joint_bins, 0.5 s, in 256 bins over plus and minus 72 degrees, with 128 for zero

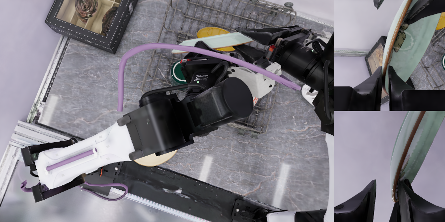R joints 24 106 124 -49 -30 103, 393 6 403, 44 78 -45, -64 -7 -76, 28. L joints -52 97 117 -53 -44 33, 350 74 398, 92 -5 -40, -36 -53 -77, 6. Camera 149 86 878, 11 4 -99, 32 -95 0

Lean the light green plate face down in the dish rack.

129 128 128 128 127 128 0 129 128 128 128 127 128 0
